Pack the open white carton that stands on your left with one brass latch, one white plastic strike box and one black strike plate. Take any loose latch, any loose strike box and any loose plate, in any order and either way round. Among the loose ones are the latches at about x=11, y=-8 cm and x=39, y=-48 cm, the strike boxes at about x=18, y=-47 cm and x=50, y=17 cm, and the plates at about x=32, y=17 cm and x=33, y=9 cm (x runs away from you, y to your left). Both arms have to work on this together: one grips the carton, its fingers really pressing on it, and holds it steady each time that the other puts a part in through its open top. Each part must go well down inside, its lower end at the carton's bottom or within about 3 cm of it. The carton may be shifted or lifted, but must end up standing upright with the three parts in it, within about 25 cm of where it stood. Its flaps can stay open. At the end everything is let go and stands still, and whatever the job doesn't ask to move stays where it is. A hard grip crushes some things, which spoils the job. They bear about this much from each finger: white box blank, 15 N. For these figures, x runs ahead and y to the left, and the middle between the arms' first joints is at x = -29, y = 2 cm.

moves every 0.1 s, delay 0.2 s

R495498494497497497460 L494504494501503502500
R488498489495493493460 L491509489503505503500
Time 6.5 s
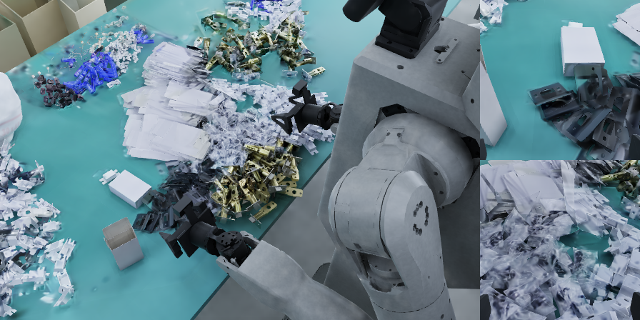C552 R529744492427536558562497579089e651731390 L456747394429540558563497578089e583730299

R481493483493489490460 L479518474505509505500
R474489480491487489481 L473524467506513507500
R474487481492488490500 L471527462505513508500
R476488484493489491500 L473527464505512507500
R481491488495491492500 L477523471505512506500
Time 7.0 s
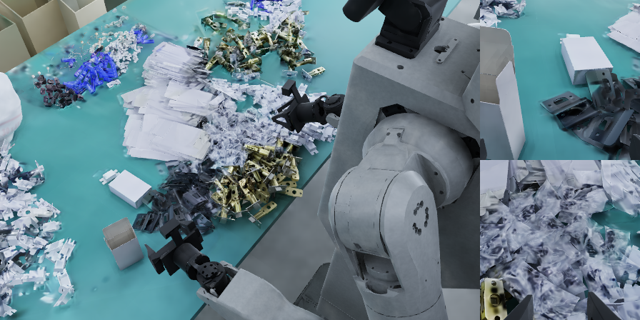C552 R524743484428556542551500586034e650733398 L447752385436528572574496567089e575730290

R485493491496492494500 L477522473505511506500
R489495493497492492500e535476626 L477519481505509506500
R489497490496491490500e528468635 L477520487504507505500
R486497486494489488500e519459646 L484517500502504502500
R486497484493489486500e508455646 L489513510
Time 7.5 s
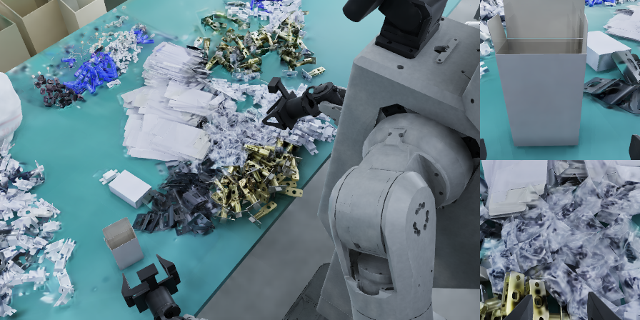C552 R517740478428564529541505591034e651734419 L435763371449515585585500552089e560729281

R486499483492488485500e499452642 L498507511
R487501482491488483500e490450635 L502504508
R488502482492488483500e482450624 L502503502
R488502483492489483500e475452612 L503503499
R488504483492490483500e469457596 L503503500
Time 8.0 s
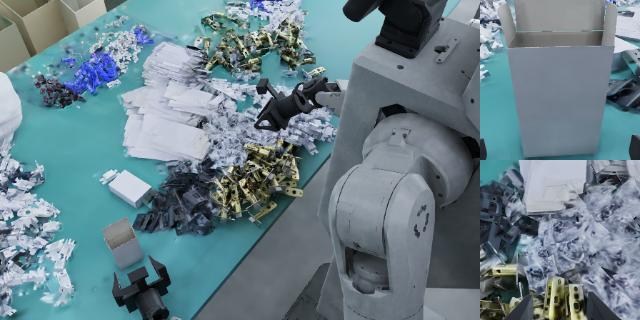C552 R510737469430570515531511594034e652727448 L430765373451512586587500550089e553731283

R486504481492491484500e464462580 L503502500
R480507470490491486500e456476559 L503503500
R473510459489492488500e450488540 L502502500
R467519443488496493500e450504515
R462526431488500499500e454516494
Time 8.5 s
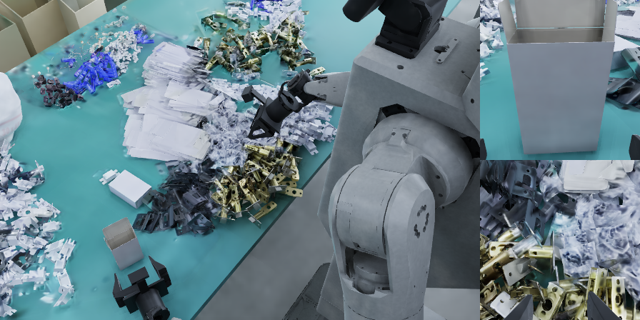C552 R506739460440580500523518596034e643719470 L431766373451512586587500550089e554731283

R462529426489504504500e462524477
R469528433491506506500
R476524449494506505500
R480524456495505504500
R486518468496503503500e490511480
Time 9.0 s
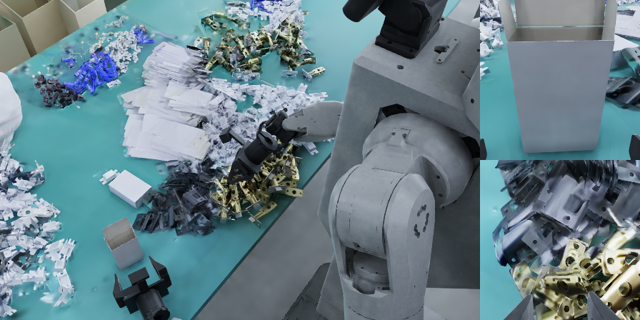C552 R491751428438578487525535590034e627727465 L431766373451512586587499550089e554731283

R490513478497502502500
R495506493
R497503501
R498502504
R498502504
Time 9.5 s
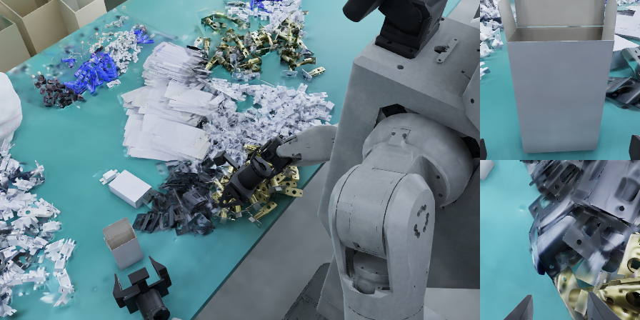C552 R486757415436575485528541587034e624732456 L431766373451512586587499550089e554731283

R499502504
R499502504
R499501503
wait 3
R491504494501501500500 L497503509500501501500
R482508487503501499500 L493507518
R474512480503502498500 L487508527
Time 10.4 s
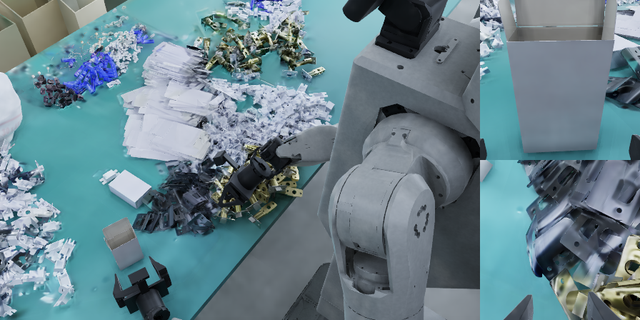C552 R486758416435575487529540587034e623732455 L431766373450512586587500550089e553731284

R471510473503501499500 L482503532
R476510482 L482501527
R482511491e484507479 L484500521
R487513498e491505482 L491501510
R491515498 L496500504
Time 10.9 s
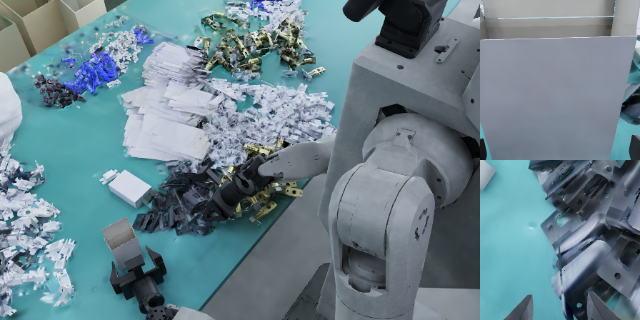C552 R475763408436576492531536588034e612735447 L425770384451512587587500549089e547734291

R496509496
R499503498
R500500498500500499495 L500500500500500500495
R500500497500500499495 L500500500500500500495
R500500498500500500495 L500500500500500500495
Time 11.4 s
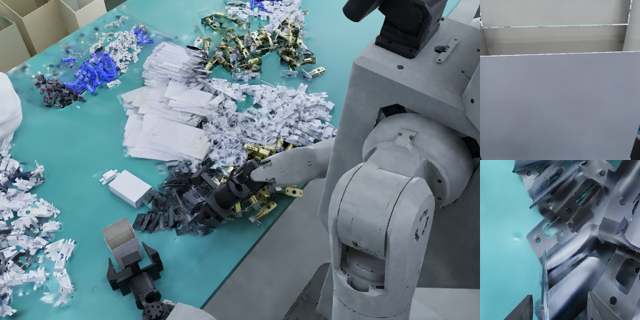C552 R472769410437577493532535588034e610736444 L424770386451512586587500549088e545735293

R500500499500500500495 L500500500500500500495
R501501500500500499495 L500500500500500500495
R501500500500500500495 L500500500500500500495
R500500501500500500495 L500500500500500500495
R500501500500500500495 L500500500500500500495
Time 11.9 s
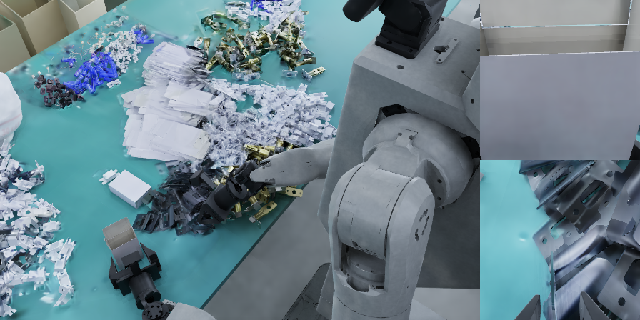C552 R471768409436577493532535588024e609736443 L424770386451512586587500549078e545735293

R500500500500500500495 L500500500500500500495
R500500500500500500495 L500500500500500500495
R500500500500500500495 L500500500500500500495
R500500500500500500495
R500500500500500500495
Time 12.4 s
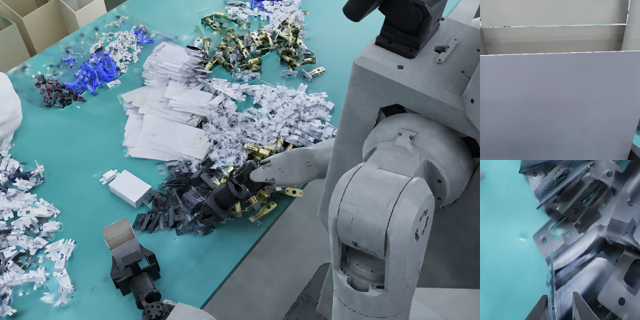C552 R471768409436577493532535588015e609736443 L424770386451512586587500549070e545735293

R500500500500500500495
R500500500500500500495 L500500500500500500507
R500500500500500500495
hold
R500500502
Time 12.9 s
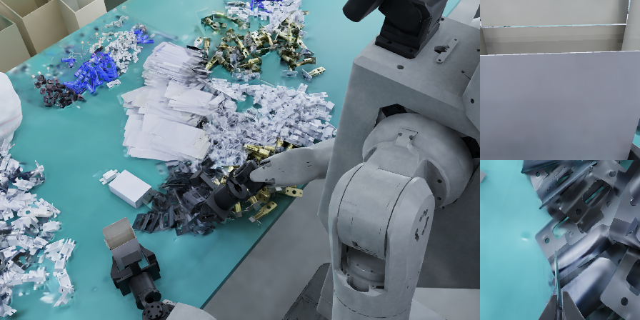C552 R471768408436577492532536588003e609737443 L424770386451512586587500549070e545735293

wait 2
R500500501500500500507
hold
R499489500 L500491500
R499478498 L500483500
R498469500 L500480500
R494462502 L500480500
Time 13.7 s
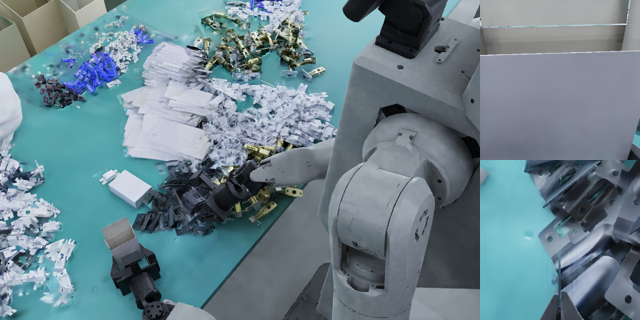C552 R472767408437577493532534588002e609737443 L424769386451512586587500549070e545735293

R492467503e490501493 L499488498
R491473505e490500495 L499495498
R495486503 L500500498
R498495498
R499499499
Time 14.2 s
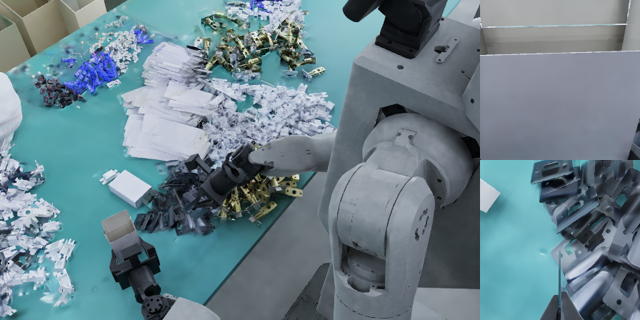C552 R469753410437577493532534588002e606737441 L425763387452512587587501549070e546734292

hold
hold
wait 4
R498493503502495500500 L500499501499499501500
R497487506505491501500 L501499502
R494477511508484502500 L502498503500498502500
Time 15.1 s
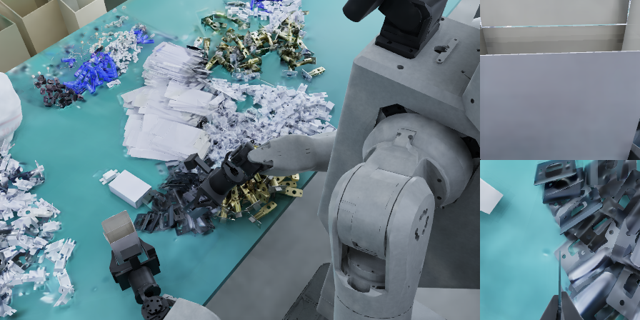C552 R469752410437577492531534589002e605736443 L424764386451512586587501549070e546734291

R494473513510479503500e480473563 L502497504499497503500
R494474514510481503500e478467568 L504496505499495504500
R494475515510481503500e478463566 L505495506499495505500
R494477516510483502500e480463558 L506494508499494506500
R495479514509485502500e481463552 L506494509499493506500
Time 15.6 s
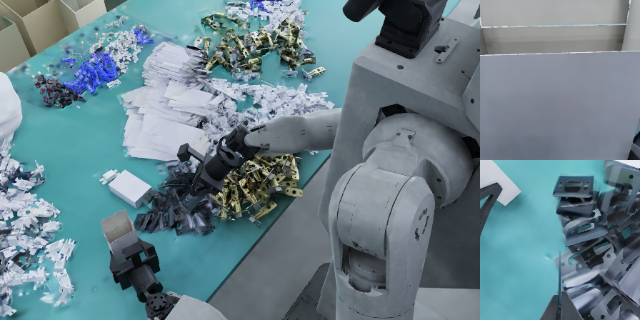C552 R467743413438577485507525597002e598729459 L424762386445512583584505555070e549735292

R496481512508487501500e482464546 L507492510499493507500
R496483511507488501500e484465541 L507493510499493507500
R496483511506489502500 L507493510499493507500
R496484511506490502500 L507493509499493507500
R497487509506491501500e486464532 L507492510499493507500
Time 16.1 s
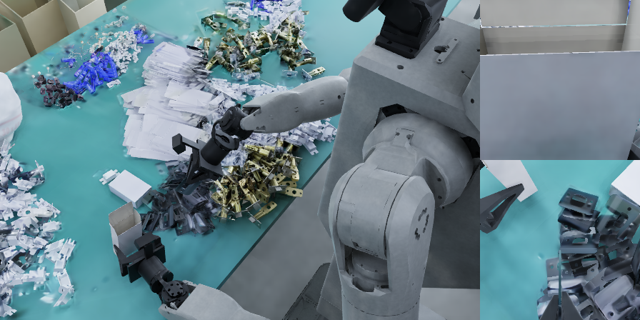C552 R465735417440577479483514598002e590714480 L425760389434507575575516565070e555736297

R499490505505490500500e485459533 L506492509499492507500
R497486507505488501500e483454534 L506492509499492507500
R493480513507488503500e483452533 L507492510499493507500
R492479514508487503500e483451530 L507492510499493507500
R493483511508486502500e482450527 L506492509499493507500
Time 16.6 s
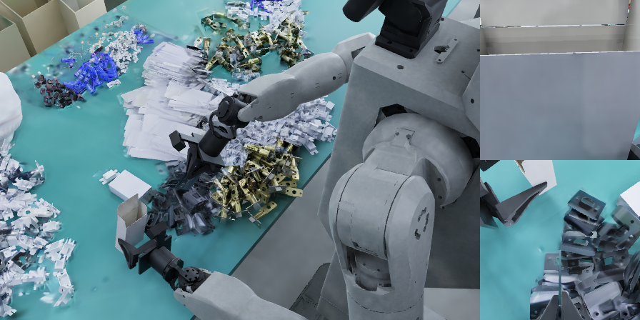C552 R465730418444579474466508594002e585699492 L428757392424501565562527573070e562737303

R494485509508485502500e482449524 L506492509499493507500
R493484509509484502500e481446522 L506491510499493507500
R492484508510484503500e480443519 L505491510499493507500
R492484507510483503500e479444516 L505491510499493507500
R492485506510481503500e480446513 L504492509499494506500
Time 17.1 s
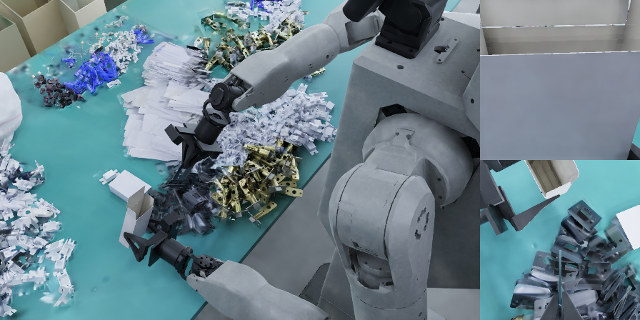C552 R464724420448580470447498585002e577680503 L430754395416494554548536580070e567737309

R492485506510481503500e481450509 L503491509500494506500e498501504
R491485505510480503500e481455506 L503493508499494505500e495501501
R491485501510480503500e482463502 L503495509498496505500
R490485500510482503500 L501494505499496505500
R491488497509482503500 L501495504499496504500
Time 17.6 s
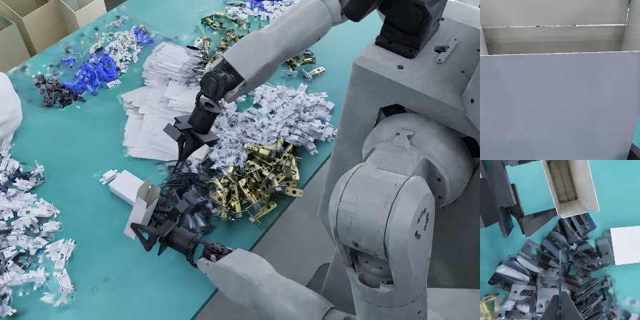C552 R462720422455583467425485564002e570660507 L433751399412486545536542583070e569738313

R489491486508483501500 L502496506500497503500e495501499
R483487476508485502500e472497485 L501496505500498503500e492501496
R482493469505491502500e474516482 L501497506
R486506467 L498497500499498502500
R496522477499499497500 L498497500
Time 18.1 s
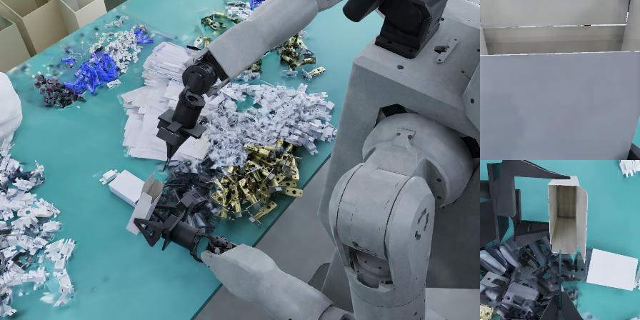C552 R454712417460586468412473538002e559649504 L435749401411481541529545585070e568738314

R495522486 L499498502
R497514496e498517494 L499498502e494501496
R499507500e502513498 L499498502e494500496
R502505500 L499498501
R502504501
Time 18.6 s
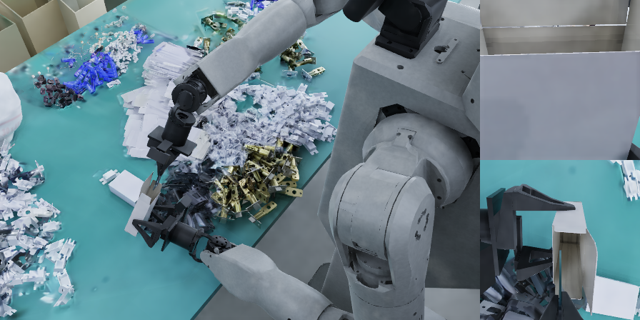C552 R451717408461586466410474536002e552656498 L434749401410480539527546585070e567738313

R501502501
R501502501
R501502500
hold
R497506498500501501500
R493511496
R492516494
R491516491e494521489
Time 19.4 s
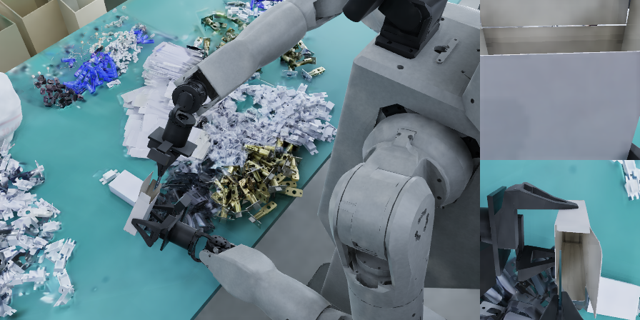C552 R451719408462586466411474536002e553658497 L433748401410480539527546585070e566738313

R492517490e494522488
R493519489
R493518491
R491516491499499499500
R491519491e494520486
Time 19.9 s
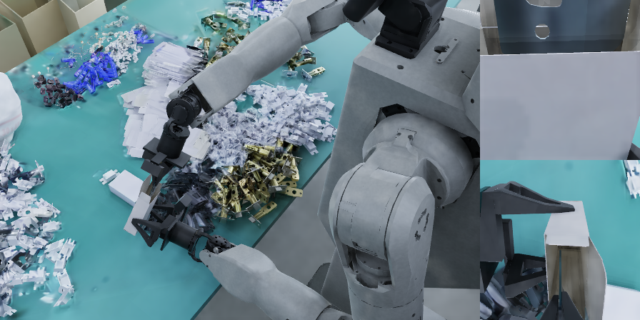C552 R446726406461586467411474538002e551666493 L434748401410480539527546585070e566738313

R491522491e495524485
R494524490
R494519491
R495508494
R497502497e499506496
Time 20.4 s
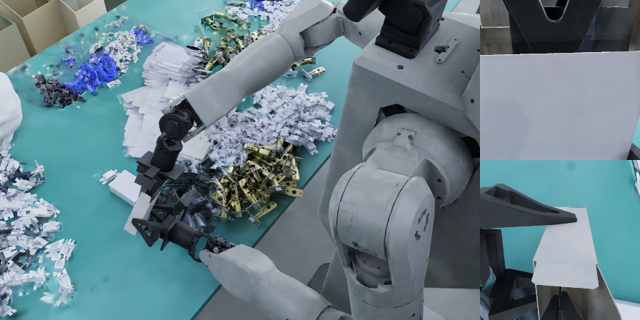C552 R442736404462586466411475538002e548673488 L434748401410480539527546585070e566738313

R499500498e501505498
R501501498
hold
hold
hold
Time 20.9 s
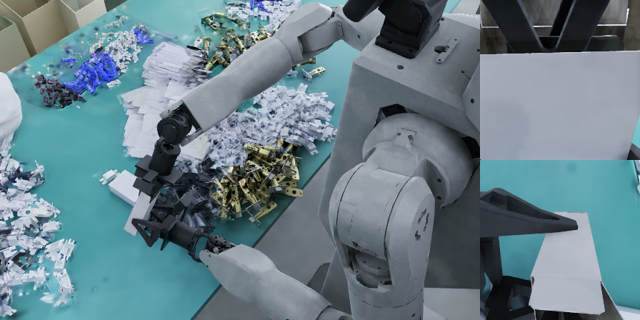C552 R441737403462586466410475537002e547675486 L434748401410480539527546585070e566738313

R499499499500500500514
R499500499500500500507
hold
hold
hold
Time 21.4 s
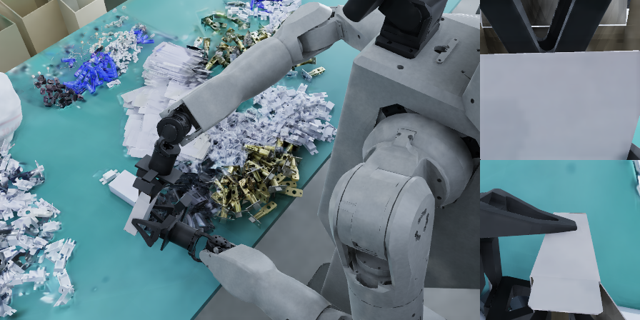C552 R441737403462586466411475537010e547675486 L434748401410480539527546585070e566738313

hold
hold
R506489504
R512478508
R522463515501500501508
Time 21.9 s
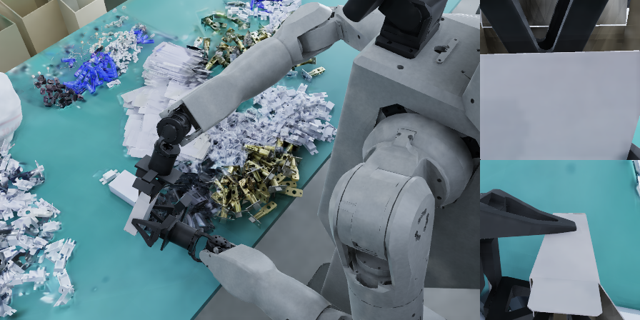C552 R441737403462586466410475537009e548675487 L434748401410480539527546585070e566738313

R527455526502502502508
R535471533503504504505e540494532
R539493536505506506500e549507529
R548513537506508506500
R555521536506508505500
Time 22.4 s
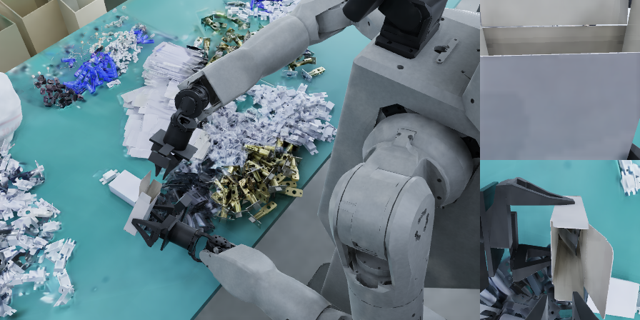C552 R452720411456585470413469538015e559670497 L434748401410480539527546585070e566738313

R557517540507508508500
R559514544507510509500
R565515549508511510500e586510519
R573518552509512510500e597509515
R580519556510513511500e607506510
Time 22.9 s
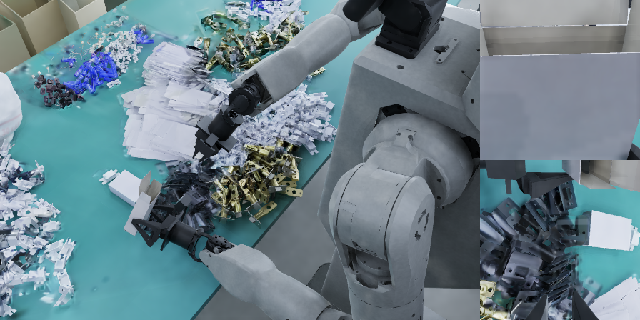C552 R473725428442580485424454545015e586675508 L434748401410480539527546585070e566738313

R585520560511514512500e616501504
R592520564512515513500e625494498
R598521567512516514500e632486492
R605521571513517515500e637477485
R611521574514517516500e639466479
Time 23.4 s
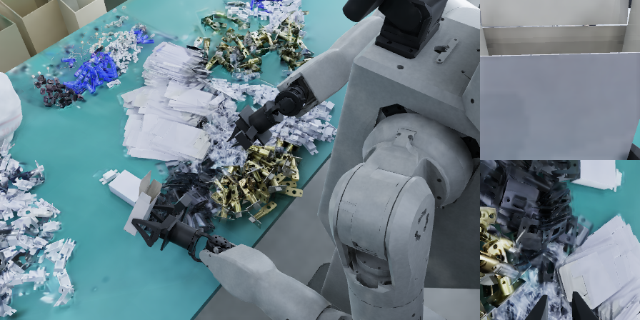C552 R494730445431572502438439549015e617677511 L434748401410480539527546585070e566738313

R617521578515518517500e638455474
R624521582516519517500e633444470
R629525582517520518500e622441468
R633529580518521519500e608440468
R631543566518520518500e587455469
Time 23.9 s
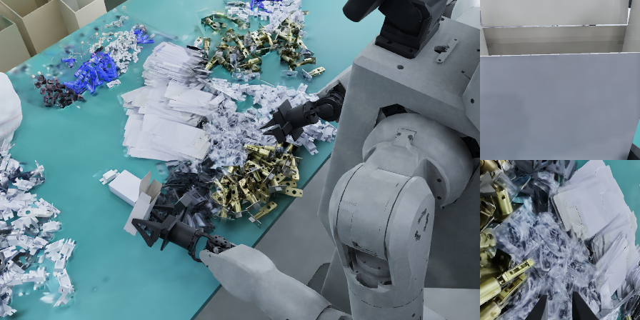C552 R517736463423560520455426550015e646673507 L434748401410480539527546585070e566738313

R629556553518520518500e568473471
R617561539516518516500e551489473
R607565525515516514500e539503474
R596562516513513513500e531511476
R586559509511512511500e525517477
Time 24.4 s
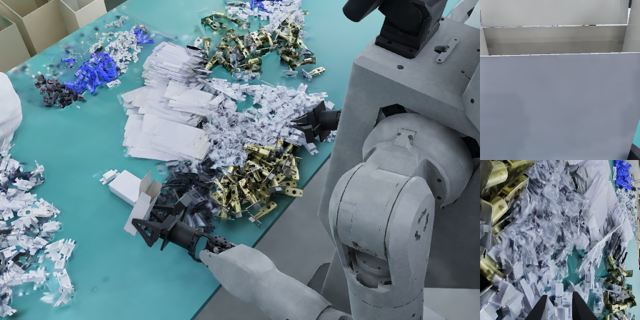C552 R539746477419545538474415546015e665667501 L434748401410480539527546585070e566738313

R575554503510510509500e521520477
R563549498508508507500e521524475
R549538495506506505500e517520479
R538528495504505504500e513515483
R530522495502503502500e510511487
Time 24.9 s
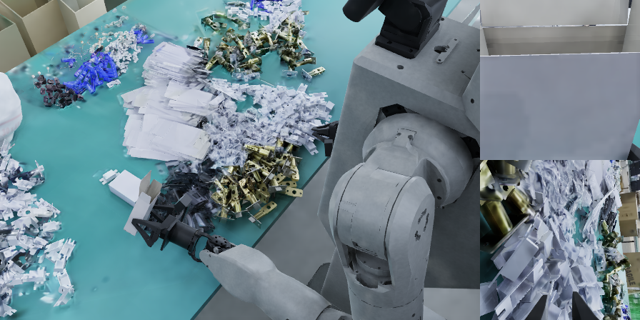C552 R556758481420534549486409539015e671670496 L434748401410480539527546585070e566738313

R521516495e507506492
R511508496
hold
R499498500
hold
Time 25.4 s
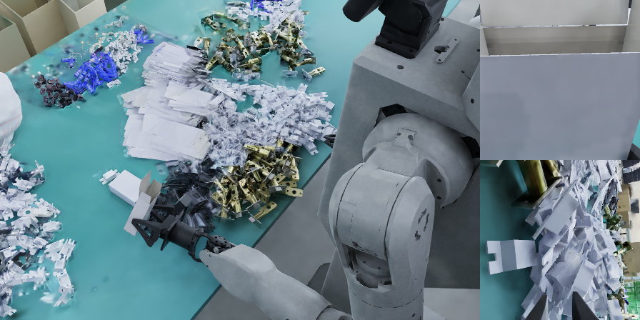C552 R565766480421531553489408537015e674673492 L434748401410480539527546585070e566738313

hold
hold
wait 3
R495507503501501501500
R489514505501502502500
R486517505500502503500
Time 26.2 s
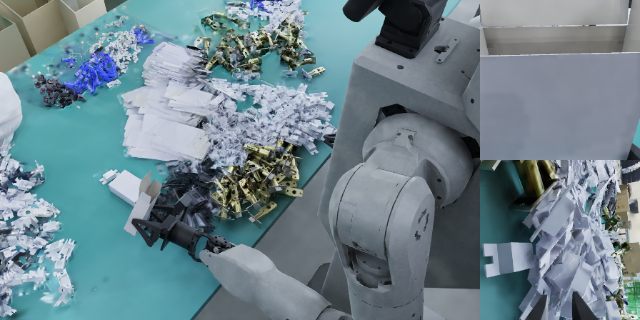C552 R564765480421530553490408537015e674674492 L434748401410480539527546585070e566738313

R488516504500502502500
R496512500e503514489
R500507499e505507492
R504504497
R506506496
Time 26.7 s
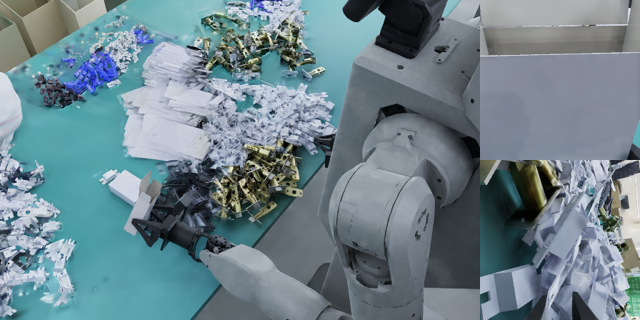C552 R558769483421525556496407536015e672682489 L434748401410480539527546585070e566738313

R503504498
R502503499
R502501499
hold
hold
hold
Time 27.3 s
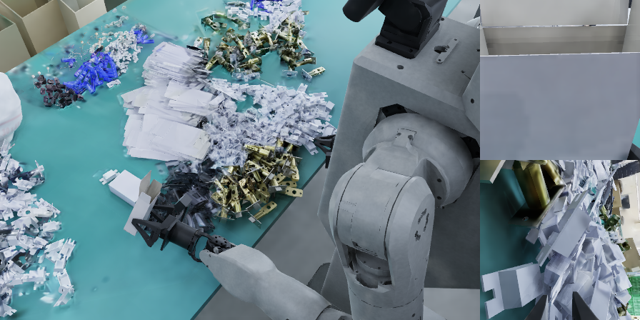C552 R559770483421526556495407536015e672683488 L434748401410480539527546585070e566738313

hold
R499503503499500501500
R497505507498499502500
R495504508
R494502508e505505493
R492499506e506507491
R495500503
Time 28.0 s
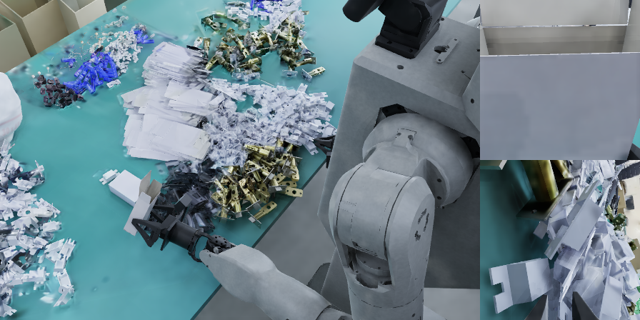C552 R558772485421527555495408538015e673683488 L434748401410480539527546585070e566738313

R498505498
R496503500
R495499503e505505492
R496499503e505505492
R500500499
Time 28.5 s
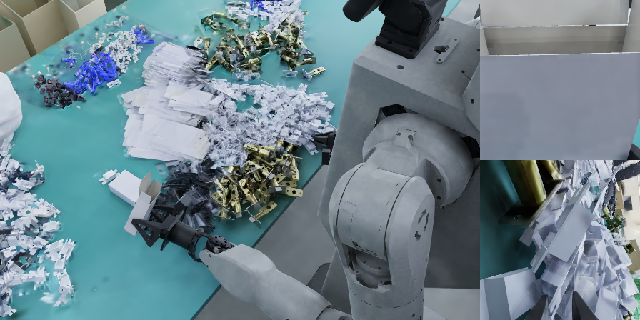C552 R555771487420526555495407538015e674684486 L434748401410480539527546585070e566738313

R501503497
hold
hold
hold
hold
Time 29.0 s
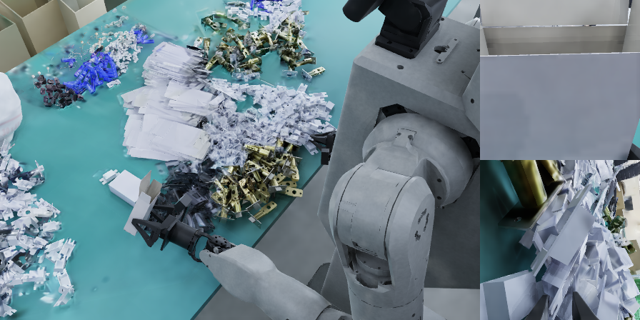C552 R555772487420526555495408538015e675685484 L434748401410480539527546585070e566738313

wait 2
R500499501499500500495
R500499500499500500495
R500500500500500500495
R500500500500500500495
R501500500500500500495
R501499500500500500495
R500500500500500500495
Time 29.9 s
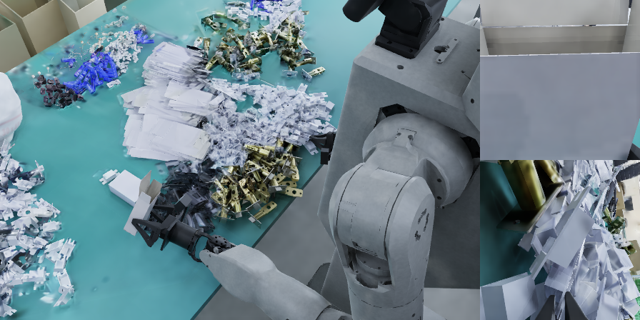C552 R555772487420526554496408538006e675685484 L434748401410480539527546585070e566738313

R500501500500500500495
R501503499
R501503498
R501495498
R502487498499500499507
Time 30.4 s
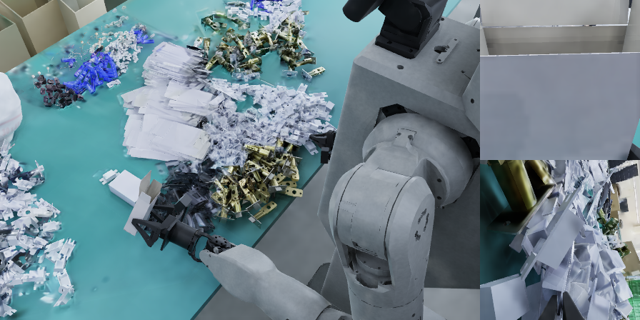C552 R555770487420524555497407537003e675685485 L434748401410480539527546585070e566738313

R502477499
R502469499e512480503
R502468499e512482500
R504473499501500501507
R506487496
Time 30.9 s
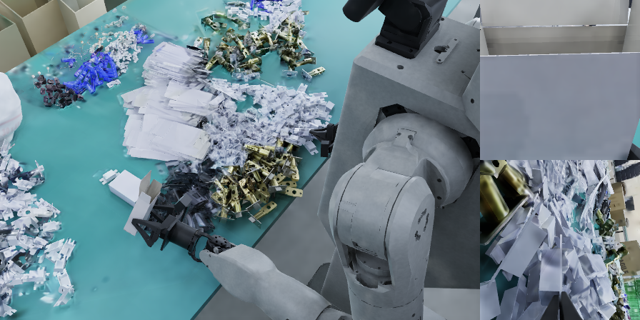C552 R554762488420527554496408539001e677680486 L434748401410480539527546585070e566738313

R504495499
R502497501
R501497501
R501498501
hold
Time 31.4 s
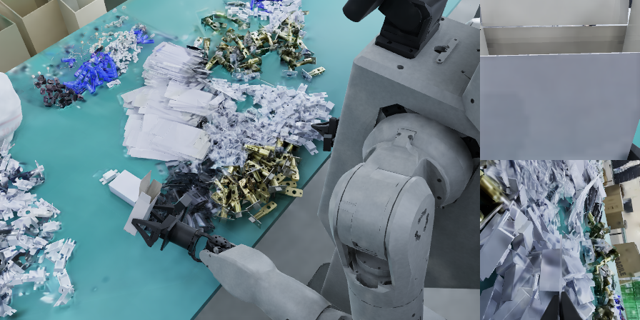C552 R555757487420527553495408539001e679676487 L434748401410480539527546585070e566738313

R491494496497500499500
R481489491493499498500
R461479480486498497500
R445466476483497497500
R436459473481497498500
R436458473480497498500e476532498
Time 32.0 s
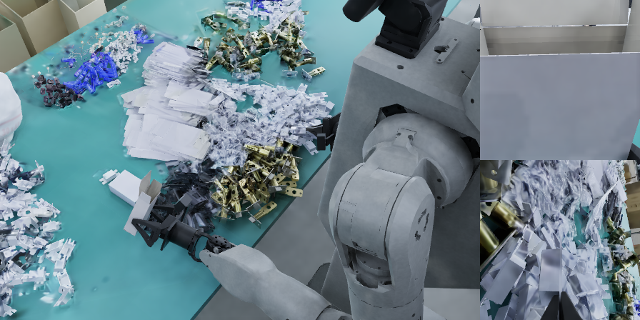C552 R547755481422540548488415551001e676678488 L434748401410480539527546585070e566738313

R441463473481497498500e471537496
R445466473482497498500
R448470471482497497500
R445465476484497498500
R448466478486497499500
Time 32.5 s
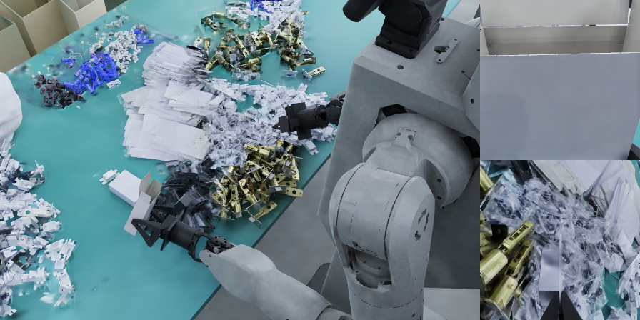C552 R521740468425560527478439576001e663692488 L434748401410480539527546585070e566738313

R452469479488496498500
R461476483493496498500
R469482488496496499500
R476487489498495498500e461476532
R474486492499495497500e458472533
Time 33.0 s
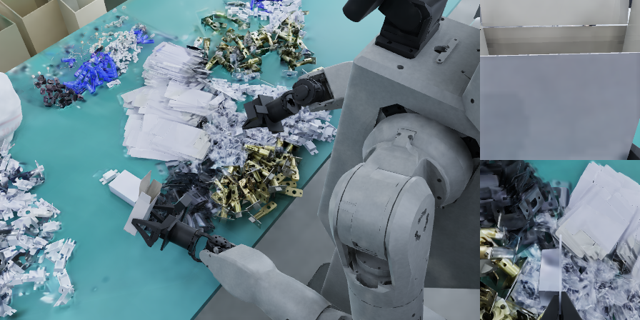C552 R501729456427567508471457586001e641704490 L434748401410480539527546585070e566738313

R471483490499494497500e453469534
R470482488499493497500e449465534
R468483487500492496500e446463533
R467483486501491496500e443462532
R465482485502491496500e441460530
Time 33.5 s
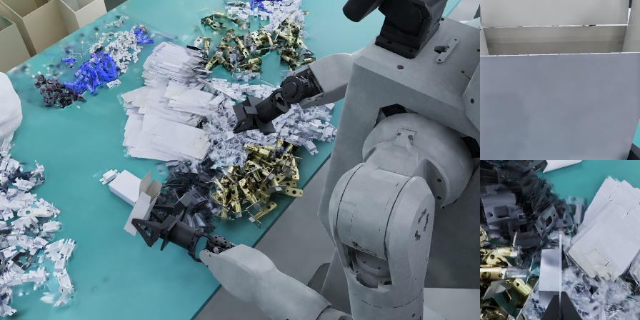C552 R495727451429571502464461585001e630697499 L434748401410480539527546585070e566738313

R464482482502490496500e439460527
R463483481503488496500e436458525
R462483480504487495500e435457523
R461483478505486495500e431454520
R459483476506484494500e428452517
